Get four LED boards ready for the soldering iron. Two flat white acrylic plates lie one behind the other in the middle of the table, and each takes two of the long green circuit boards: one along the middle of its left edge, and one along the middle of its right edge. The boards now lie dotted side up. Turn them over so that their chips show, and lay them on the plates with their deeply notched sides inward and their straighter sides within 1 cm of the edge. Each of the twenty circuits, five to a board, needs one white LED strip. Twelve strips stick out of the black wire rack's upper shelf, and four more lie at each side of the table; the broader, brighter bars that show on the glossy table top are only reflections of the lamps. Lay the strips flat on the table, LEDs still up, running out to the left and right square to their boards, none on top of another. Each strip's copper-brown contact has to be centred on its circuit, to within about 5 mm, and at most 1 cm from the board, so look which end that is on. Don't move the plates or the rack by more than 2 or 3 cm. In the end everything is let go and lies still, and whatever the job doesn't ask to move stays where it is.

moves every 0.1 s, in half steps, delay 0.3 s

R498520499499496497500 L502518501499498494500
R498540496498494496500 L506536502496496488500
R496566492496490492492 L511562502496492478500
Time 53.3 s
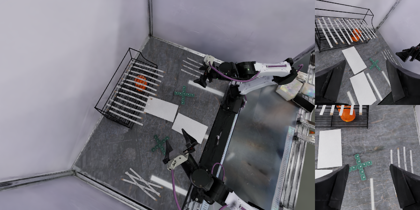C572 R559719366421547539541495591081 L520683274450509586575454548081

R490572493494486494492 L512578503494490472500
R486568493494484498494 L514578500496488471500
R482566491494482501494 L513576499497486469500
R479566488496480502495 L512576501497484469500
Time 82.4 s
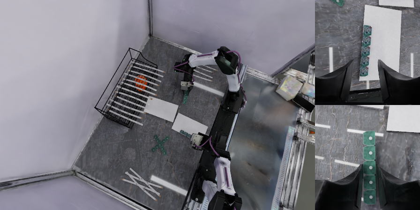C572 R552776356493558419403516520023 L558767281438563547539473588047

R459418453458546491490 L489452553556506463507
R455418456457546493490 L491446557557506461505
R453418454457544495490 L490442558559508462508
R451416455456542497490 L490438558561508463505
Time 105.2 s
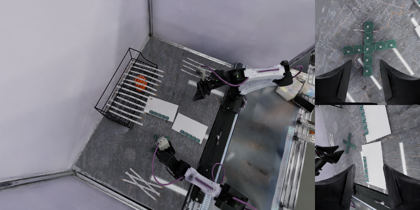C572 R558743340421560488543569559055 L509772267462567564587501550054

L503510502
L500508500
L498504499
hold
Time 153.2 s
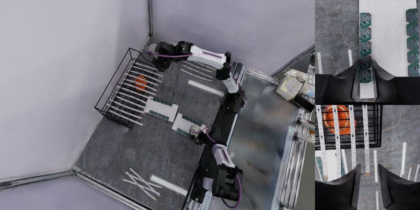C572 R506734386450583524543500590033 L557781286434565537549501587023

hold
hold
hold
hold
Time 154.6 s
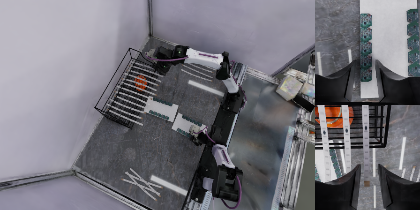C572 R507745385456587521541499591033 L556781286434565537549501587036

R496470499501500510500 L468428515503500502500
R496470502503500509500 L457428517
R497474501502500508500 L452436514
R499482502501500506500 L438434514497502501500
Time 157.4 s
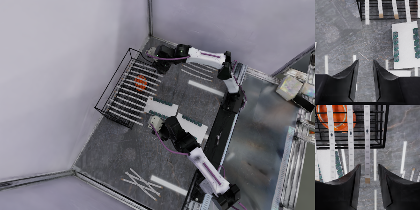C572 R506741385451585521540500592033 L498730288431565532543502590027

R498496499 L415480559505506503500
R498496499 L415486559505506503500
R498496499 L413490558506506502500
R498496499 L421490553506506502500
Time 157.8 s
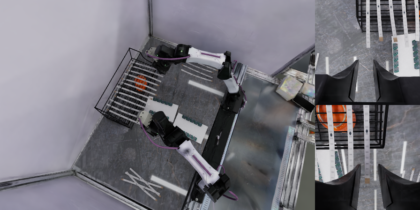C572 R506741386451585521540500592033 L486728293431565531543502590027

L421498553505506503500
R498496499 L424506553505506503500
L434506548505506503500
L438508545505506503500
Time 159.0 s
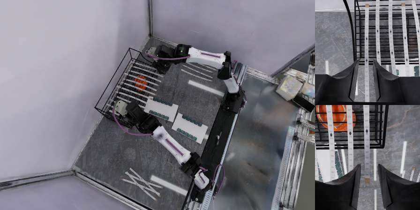C572 R506741386451585521540500592033 L458733307432566531543502590027

L471498526507504504500
L471500526505504503500
L476500525505504503500
L480496523505504503500
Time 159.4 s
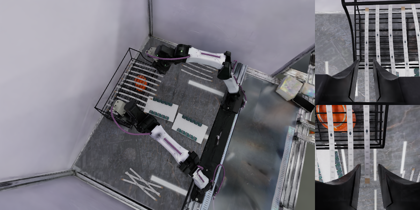C572 R506741386451585521540500592033 L456733308432566532544502590027

L487494520507504504500
L488492518507504504500
L488490518507502504500
L488490518507502504500
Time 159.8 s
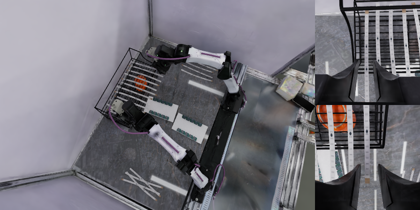C572 R506741386451585521540500592033 L454735309432566532544502590027

L488490518507502504500
L491494513505502503500
L493496510
L496494507
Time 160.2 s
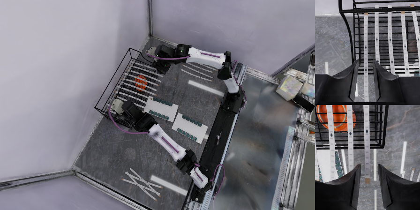C572 R506741386451585521540500592033 L454734309432566533544502590027

L495492504
L496494502
L497496501
hold
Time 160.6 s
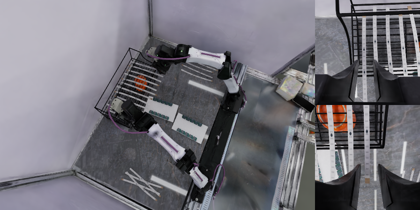C572 R506741386451585521540500592033 L453734311432565534545501589027

hold
hold
R500500500502500501467 L494510498
R500500500502500501467 L488518499
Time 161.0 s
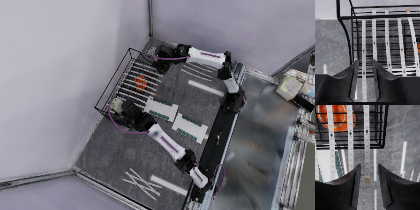C572 R506741386451585521540500592033 L453733311431564535545500589027

R502500501500500500480 L481534499
R504502501500500500493 L476546501
R506502502501500498493 L482550502
R506502499501500498493 L493554503
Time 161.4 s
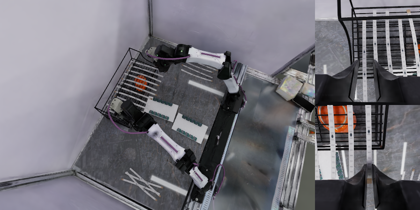C572 R506741386450584522540500592008 L452734311431564535545500589027

R512492496502500504493 L503552502
R521480494505500511493 L508546503
R542468485509500518493 L508532503
R560458478512502522493 L508522503
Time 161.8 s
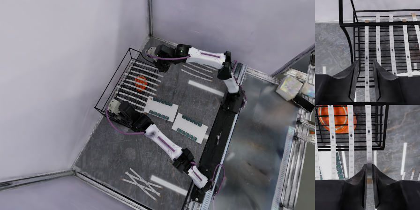C572 R506741386450584522540500592008 L448738311430562535545500590027

R552458477514502526493 L509522501
R547458473514502529493 L510522499
R545468472513502528493 L513524499496500495500
R558484471512502525493 L513524499496500495500
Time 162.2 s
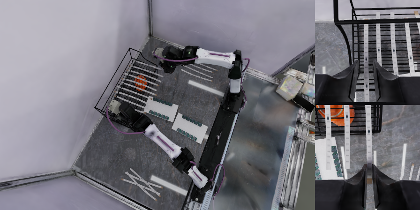C572 R515739383447581523540500592008 L448740311430562535545500590027

R539486481509502518493 L513522499496500495500
R538482480508500520493 L508508498
R540482476508498520493
R553498471509498516493
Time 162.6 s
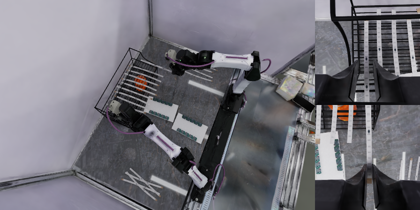C572 R527734378437573527539500592008 L448743311431563534545500589027

R561492463509488516493
R557486461509482516493
R537494474508484510493
R531502468507472504493 L502498497
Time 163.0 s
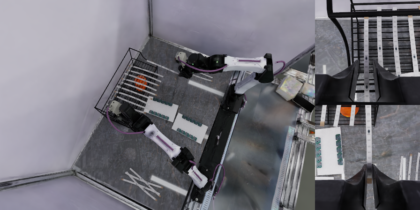C572 R536732373430566527537501593008 L448743311431564534545500589027

R526512462506462499493 L502498497
R534522453504450493493 L502498497
R536518450506442492493 L501498496
R537518445504438491493 L499496497
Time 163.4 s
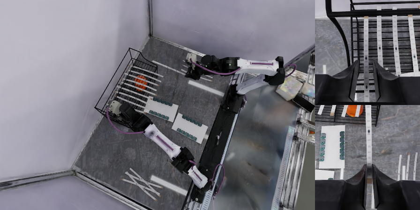C572 R544728369423559524530500595008 L448744311431564534545500589027

R539530445504438486493 L499494497
R539544437504438483493 L499494497
R537548431504438483493 L499494497
R531556422504440483493 L499494497
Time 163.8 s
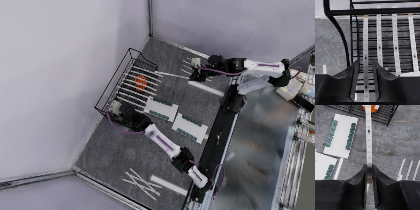C572 R550727363419558507506497600008 L449744311431564534545500589027

R526560414502440482493 L501494498
R518566404502442482493 L501494498
R512568402501446484493 L501494498
R507560421502458487493 L499494497
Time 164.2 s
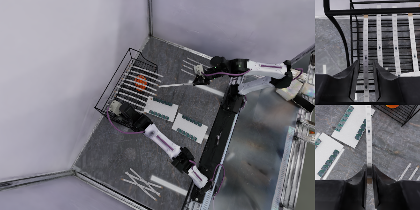C572 R555731354422561488480494598008 L449744311431564534545500589027

R500562425502464487493 L498494499
R491560424502468489493 L498494499
R488560420502468489493 L499492502
R485566418502470489493 L499492502
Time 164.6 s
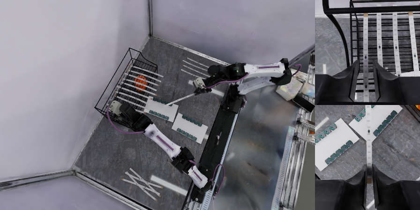C572 R558737342430565471458495590008 L449744311432565534545500589027

R482566423504474491493 L499492502
R480568419503474492493 L497492501
R482554440503482492493 L497492501
R481554442502482494493 L497492501
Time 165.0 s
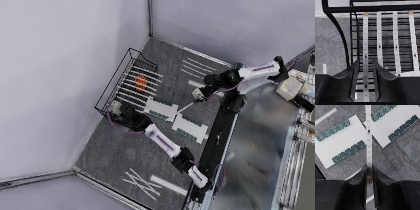C572 R557745330438568461444496582008 L449744311432565534545501589027

R481554439503482495493 L499492502
R481564425504478493493 L499494502
R488558439506482492493 L498494503
R485556440504482493493 L497494501
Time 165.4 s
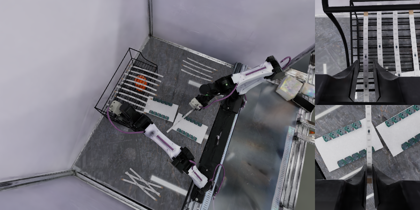C572 R555751320445570455435497576008 L449744311432565533545501590027

R482552437503482495493 L497494501
R480558422503478495493 L499494502
R481546435502482497493 L498494503
R475536433501480498493 L499496504
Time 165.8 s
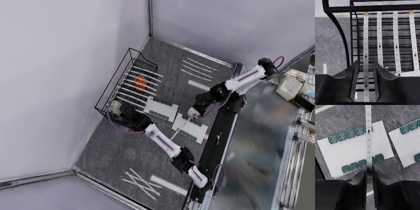C572 R554759311452573452427498569008 L449744311432565533544501590027

R470526434499480502493 L498496503
R470528430500480500493 L498498503
R480534433501480498493 L498496503
R487530443499482497493 L499496504
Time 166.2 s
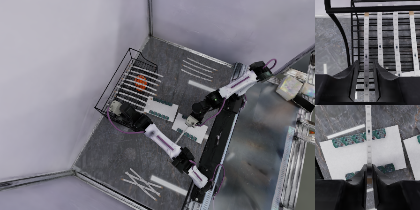C572 R554767302459576449422500562008 L449744311431565533544501590027

R487524451498484499493 L499498504
R488520456498486499493 L498498503
R491518460498486499493
R492518461497486498493 L498498503
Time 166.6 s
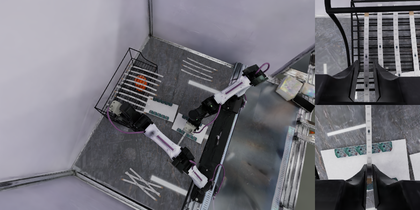C572 R551771295464577448418499557008 L449744311431565533544501590027

R493518464498488496493 L499498504
R495518465498488496493
R496518463498488496493
R497516469498488496493
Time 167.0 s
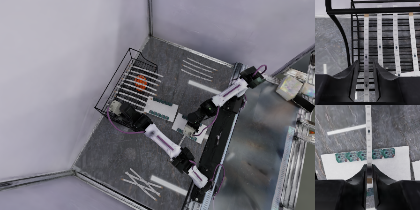C572 R550773292465577447416499554008 L449743311431565533544501590026

R498514474498490496493
R497512479498492496493
R499510480499492497493
R499510480499492497493
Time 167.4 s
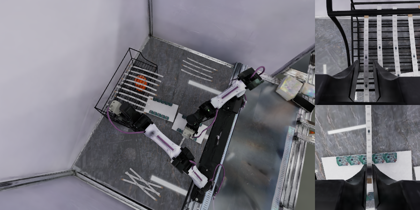C572 R550774290467577446415500552008 L449743311431564533544501590026

R499510480499492497493
R501510484498494496493
R503508492
R502504497
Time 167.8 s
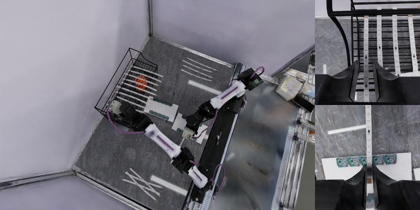C572 R549774289467577446414500551008 L449743311431564533544501590026

hold
hold
hold
hold
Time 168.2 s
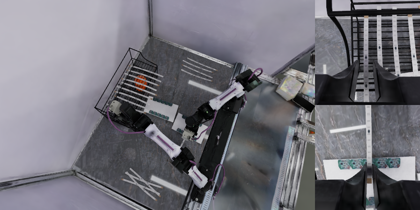C572 R550776287470577444413502549008 L449743311431564534544501590026

R493502493
R489504483
R478506464
R475508452
R480506462
R481510468
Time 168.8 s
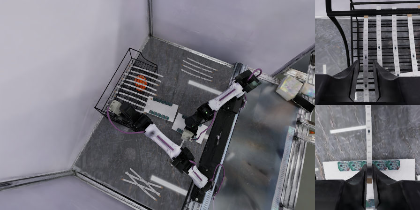C572 R549776286470577444413502548008 L449743311431564534544500590026

R482512476504508498493
R480510477506508499493
R485516483506508499493
R493520493504508498493
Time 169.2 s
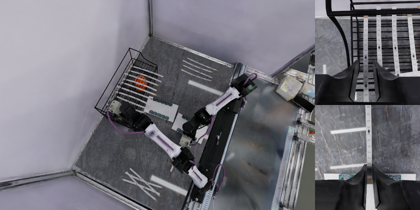C572 R546777278471576442411502546008 L449743311431564534544500590026

R496520502505508496493
R497520505504508498493
R496516507503508499493
R496514507502508501493
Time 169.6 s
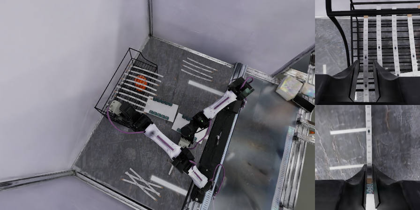C572 R543779274472577443411501546008 L449743311431564534544500590026

R499514512503508499493
R503518517503508499493
R508518520504508498493
R511520524505508496493
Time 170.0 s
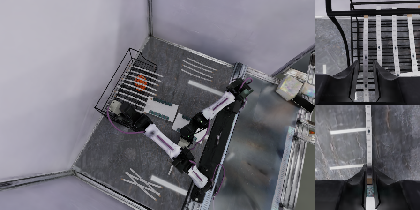C572 R543780274471577442411501546008 L449743311431564534544500590026

R511520524505508496493
R509518523505508496493
R509516523505508496493
R509516523505508496493
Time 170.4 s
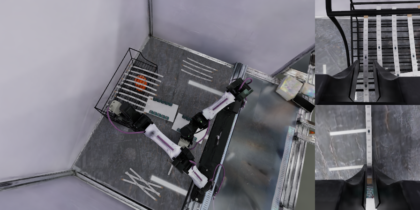C572 R543781274471576442411501546008 L449743311431564534544500590026

R510516521505508496493
R508512517505508496493
R502502511503506499493
R498496506
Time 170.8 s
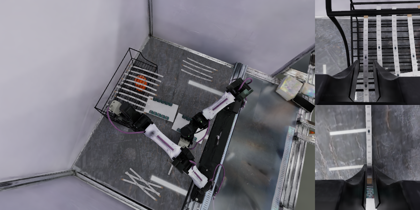C572 R543782275471577443411501546008 L449743311431564534544500590026

R498494503
R500494500
R502494501
R502494501
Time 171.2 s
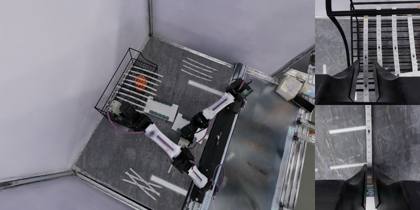C572 R544784276471578444412501548008 L449743311431564534544500590026

R500494500
R500494500
R500496500
R500496500
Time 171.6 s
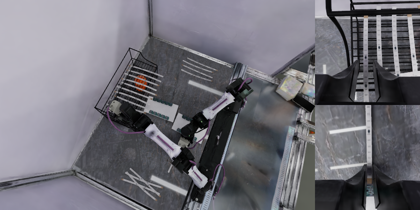C572 R544784276470578445413501549008 L449743311431564534544500590026

hold
hold
hold
hold
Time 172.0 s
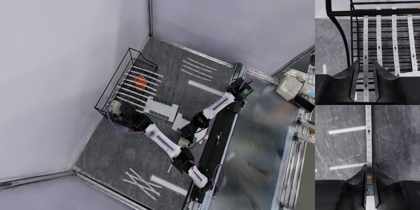C572 R544783276470578445413501549008 L449743311431564534544500590026

R501500498501500498517 L501502498500500500473
R501500498501500498517 L500502500500500500473
R501500498500500500515 L501502498500500500483
R497498498 L501502498500500500492
R497498498 L501502498500500500492
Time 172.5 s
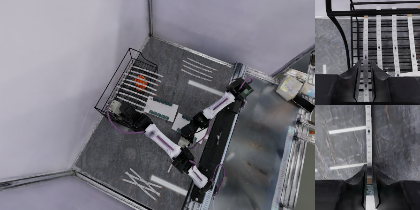C572 R544783277470578445413501549016 L449743311431564534544500590012

R497498498 L500502500500500500492
R497498498
R497494498
R497492498
R497476498
R497460498
R491442521499508502500 L505496496
R486426539498516503500 L508488496501500503492
R486434543498516503500 L509484494
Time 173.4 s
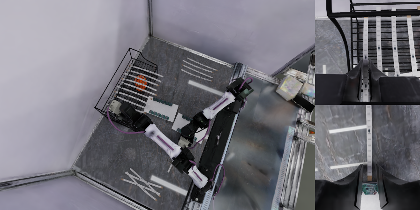C572 R545783277471578445413501549024 L449743311431564534544500590008

R484446564498524503500 L513470492502500504492
R488466579502528501500 L518458488503500507492
R494478592504532498500 L522446486504500508492
R498490575503526495500 L518446488504500508492
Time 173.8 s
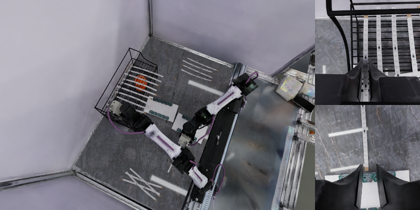C572 R543772280465576445415499553024 L449743311431563534544500590008

R496486574502526497500 L524440489507504512492
R497486577502528497500 L532444488507508512492
R498484590502532497500 L546452482504512512492
R496488574501526498500 L536450493505512511492
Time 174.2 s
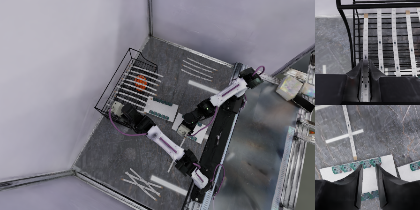C572 R541765291456574449422498563024 L451739309430562535544500590008

R496484574501526498500 L545446494507518514492
R498488575502528497500 L557450490508524513492
R498484590502532497500 L575460481507528512492
R499490574502526497500 L557456490507524512492
